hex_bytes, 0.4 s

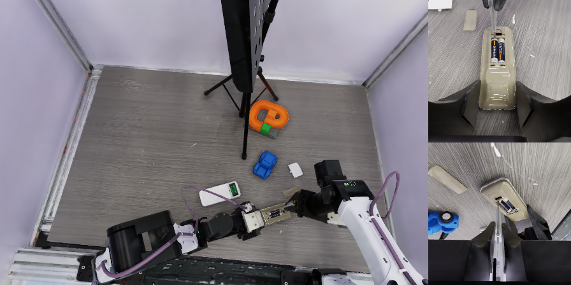R 238 816 136, -16 99 -1, -25 -5 -97, 10. L 151 875 110, 92 28 27, 28 0 -96, 49. Camera 892, 1 92 40, 100 -1 0

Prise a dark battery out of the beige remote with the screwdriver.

8747C28156FC5E581FFFF800800800800800800E94
